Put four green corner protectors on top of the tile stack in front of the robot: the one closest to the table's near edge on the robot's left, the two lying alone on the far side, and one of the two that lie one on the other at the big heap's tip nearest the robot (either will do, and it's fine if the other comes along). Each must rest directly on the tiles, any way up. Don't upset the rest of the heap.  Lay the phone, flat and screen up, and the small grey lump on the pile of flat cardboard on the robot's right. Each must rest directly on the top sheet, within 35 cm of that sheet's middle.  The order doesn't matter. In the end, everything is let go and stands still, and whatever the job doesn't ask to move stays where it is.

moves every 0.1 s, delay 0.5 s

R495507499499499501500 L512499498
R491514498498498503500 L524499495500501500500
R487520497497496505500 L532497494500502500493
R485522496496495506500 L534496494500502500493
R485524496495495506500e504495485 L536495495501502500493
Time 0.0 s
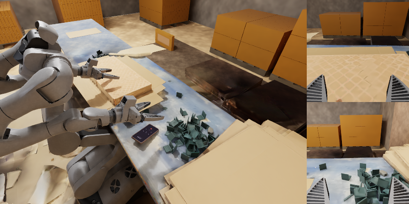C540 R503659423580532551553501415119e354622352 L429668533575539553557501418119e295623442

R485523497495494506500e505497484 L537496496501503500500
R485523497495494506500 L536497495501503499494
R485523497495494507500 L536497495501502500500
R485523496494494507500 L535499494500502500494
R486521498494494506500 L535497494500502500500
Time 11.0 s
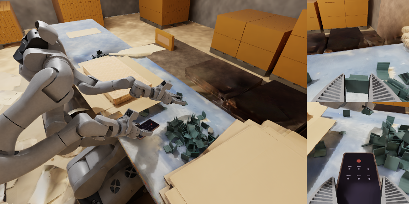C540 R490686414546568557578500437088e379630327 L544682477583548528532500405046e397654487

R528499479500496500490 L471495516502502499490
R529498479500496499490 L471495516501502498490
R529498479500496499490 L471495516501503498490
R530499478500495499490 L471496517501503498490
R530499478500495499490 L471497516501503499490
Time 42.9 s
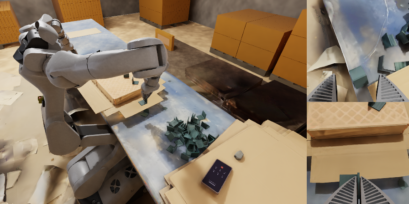C540 R483673470478591535584499554004e495567362 L314684627499595530596492527080e307584526

R477496527e504505532 L497515497497487500500
R476496527e503506532 L499515500498488500500
R475499524 L498509500499494500500
R475497525 L497503500
R474496526 L498501499
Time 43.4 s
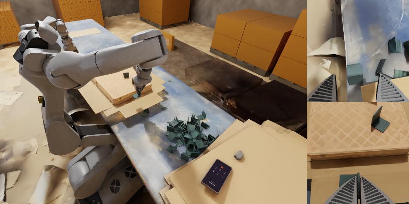C540 R471670485477591535584500554004e498566378 L317688627496597524584491553080e311582529

R474497526 L498501498e502493501
R475501524e497509531 L498501498e502492501
R479503520e497512526 L494503497
R481506514
R486508511
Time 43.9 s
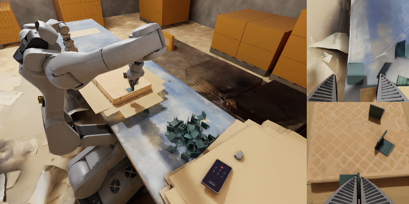C540 R460668496477591535584500554004e498567391 L317691627494597523580491559080e313582531

R490510508
R492509506
R493508505
R494507504
R495506504
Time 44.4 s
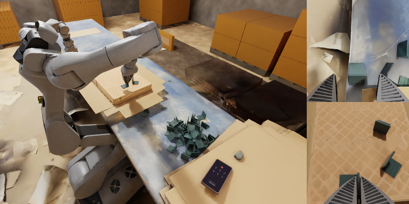C540 R452669505478591534584500554004e496569403 L317692627494597522580492559080e314580531

R496505503
R496505503
R496504502
R497504502500500501526
R497504501500500501526
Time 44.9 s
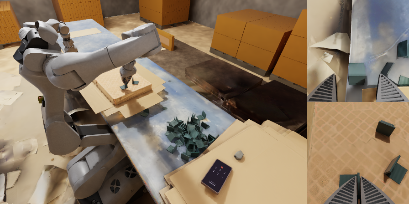C540 R450673507478591534584500555004e496571406 L317691627494597522580491559080e314580531

R498503501500500500515
R498502501
R498501500
R498501500
R498501500
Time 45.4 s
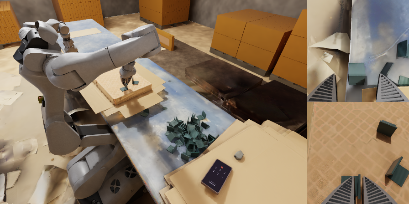C540 R449674508477591534584501555027e496572407 L317691627494597522580491559080e314580531

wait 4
R500495499 L499511502
R501489499 L498521505
R503481499 L497525506
R503475498 L499525507
R504471497 L501521508e525514511
R504469497 L503515509e512514506
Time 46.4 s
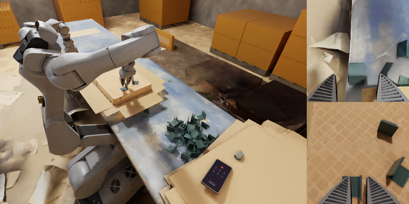C540 R448674508477591534584501554029e496571407 L316695627494597522580491560080e318582533

R505469498e500490493 L510508511
R505470498e500492493 L513503512502500497500
R504484497 L515498512502500497500
R503493500 L508500506
R500496500 L504499504500500499460
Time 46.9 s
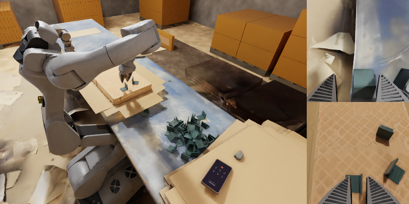C540 R449664506477591534584501554029e495567405 L312707628491597521580494560080e327586537

R500497500 L503499502500500500460e496503499
R501497501 L504498502500501499475e494502498
R501497501 L503502499500500499495
R501497501 L501501499500500500495
L499502498500500501495
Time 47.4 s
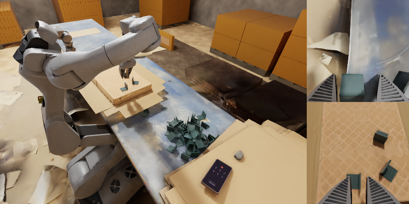C540 R450657505477591534584501554029e495564404 L315709630493597522580492560060e329590539

L499500500500500500505
L497502498
hold
hold
L497494501
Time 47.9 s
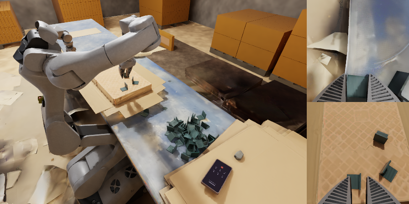C540 R450657505477591534584501555029e495564404 L316708631494597523580491560040e328590538

L494488503
L491476506
L492468509
L493469509e504493503
L500480507
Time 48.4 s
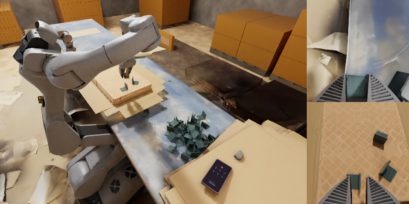C540 R450656506477591534584500555029e495564404 L315708631494597523580491560040e328590539

L505484505
L504483503
L502482504
L503484504
L504487504501501499500
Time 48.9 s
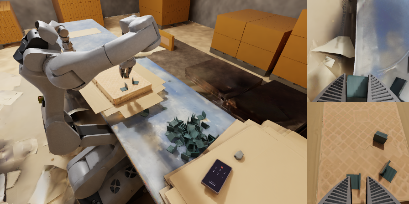C540 R450656506477591534584500555029e495564404 L309697633492597523580492560040e331587540

L504489503
L502492502
L501493501
L501493501
L501493501
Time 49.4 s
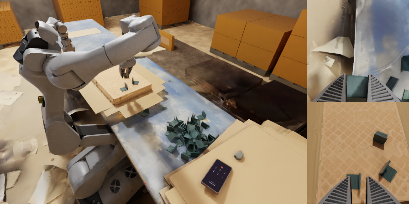C540 R450656506477591534584500555029e495564404 L310690633493597523580492559040e331585540

L500493501
L500495501
L501498502
L501499502
hold
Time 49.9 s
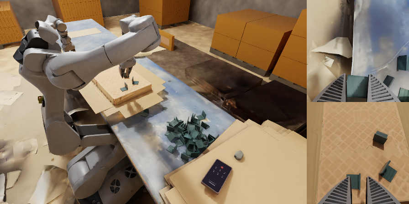C540 R450656506477591534584500555029e495564404 L310687633493597523580491559040e331584540

hold
hold
hold
hold
hold
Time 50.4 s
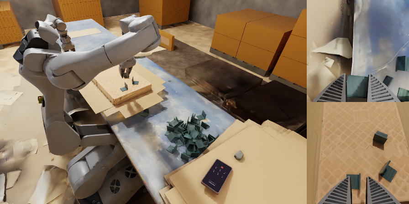C540 R450656506477591534584500555029e495564404 L310686634493597523580491559040e331583540

hold
L510493497501505501500
L519486496499509501500
L508493492501506503500
L511491493504507503500e442490470
L510491485504510506500e438483466
L516488484506513506500e437482464
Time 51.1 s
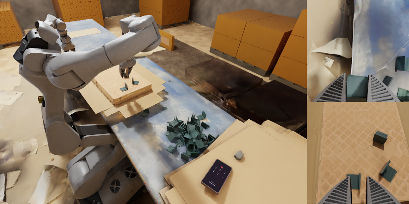C540 R450656506477591534584500555029e495564404 L312684634496597524581489557040e329583539

L515489482507513507500e437482462
L512480479508515508500e441478462
L515469479508518508500e453474466
L519472478507519507500e466477472
L517489479504516505500
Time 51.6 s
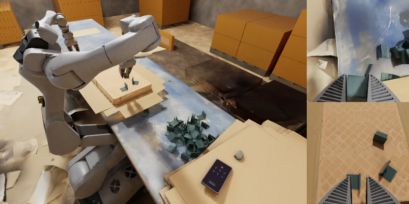C540 R450656506477591534584500555029e495564404 L324677634501596527590487542040e319579533

L521493485504514502500
L529491486504514501500
L531492487504513500500e491496491
L532493487504513499500e492496492
L528498486503512500500
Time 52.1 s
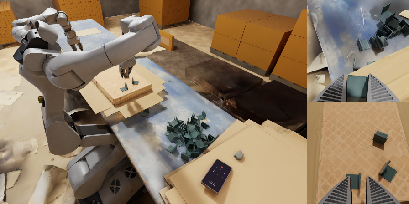C540 R450656506477591534584500555029e495564404 L335667627503593538598491515040e303574522

L529498486503511500500
L531498486503510500500
L532499486503509499500
L532498487503508499500
L532497488503508499500
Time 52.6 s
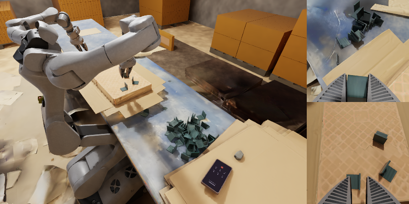C540 R450656506477591534584500555029e495564404 L350664620512590543599491491040e298573517

L532498488502507499500
L533498488502506499500
L534498489502505499500
L535498489501504499500
L531505490501503499500
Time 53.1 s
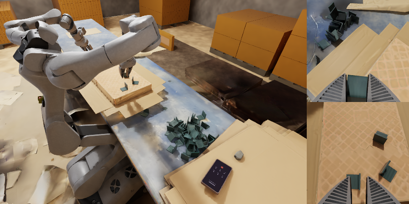C540 R450656506477591534584500555029e495564404 L366663613519587545596492474040e296575516

L526510492501503499500
L520508495
L513509498
L507511499
L505510500
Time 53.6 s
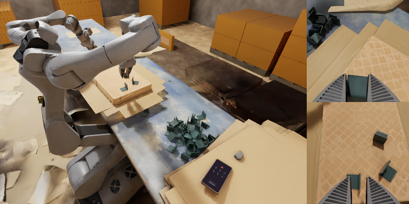C540 R450656506477591534584500555029e495564404 L381663608524586545594492466040e298575518

L505507500
L504506500500501499500
L504505500
L502505500
L502505500
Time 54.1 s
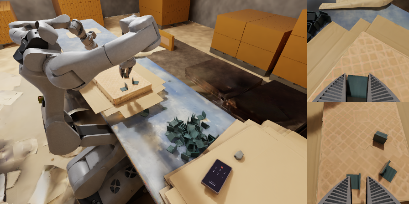C540 R450656506477591534584500555029e495564404 L386669606525586545593492465040e300576520

L502503500
L502502500500500500527
L502503501500500500527
L502502501500500500516
hold
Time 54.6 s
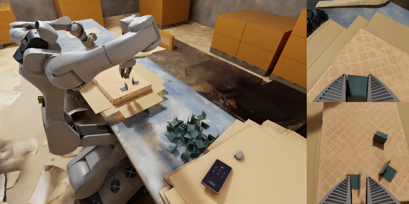C540 R450656506477591534584500555029e495564404 L387672606525586545593491464040e300577520

hold
hold
L499492499
L499484498
L498474495
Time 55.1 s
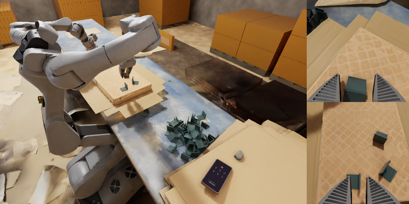C540 R450656506477591534584500555029e495564404 L387672606525586545593491464065e300577521

L497468492
L496467492
L496468491
L497483494e497489495
L498497497e499492498
L498504497
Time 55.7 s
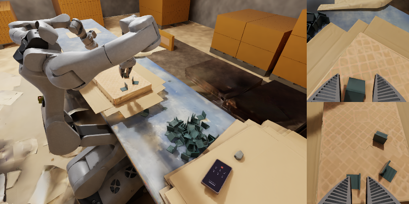C540 R450656506477591534584500555029e495564404 L386660605526585545593491464065e299575519

hold
hold
hold
hold
hold
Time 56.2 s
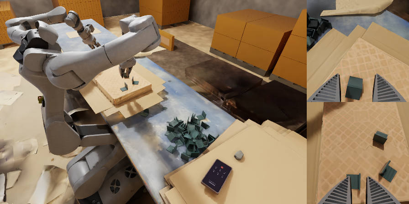C540 R450656506477591534584500555029e495564404 L386654603526586545593491464065e298572517

hold
hold
hold
hold
hold
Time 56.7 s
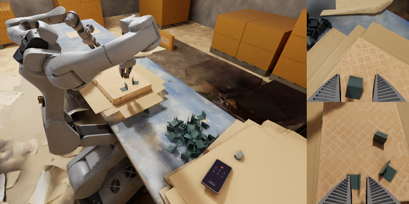C540 R450656506477591534584500555029e495564404 L386654603525586545593491464065e298572517

hold
hold
hold
hold
hold
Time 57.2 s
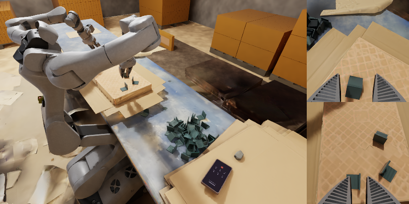C540 R450656506477591534584500555029e495564404 L386654603525586545593491464065e298572517

done
